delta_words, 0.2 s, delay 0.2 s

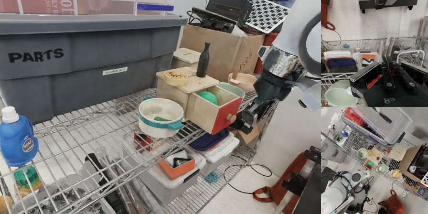R 263 303 431, -9 99 9, -75 -1 -66, 8. Camera 353, 5 51 86, 100 -10 0

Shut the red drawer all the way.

R left 24 down 7 away 30 tipaway 1 ccw 1 open 1
